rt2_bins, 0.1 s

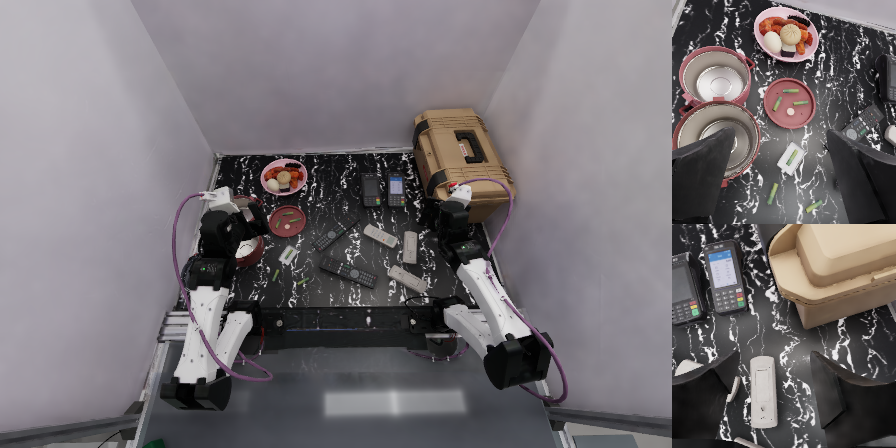R 300 -297 186, 88 -19 -44, -24 -97 -6, 69. L 252 290 250, 93 -2 -37, 7 -97 22, 92. Camera -179 32 952, 50 0 -86, -1 -100 0

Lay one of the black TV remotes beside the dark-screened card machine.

0 129 134 126 120 138 136 66 128 128 128 128 128 128 0
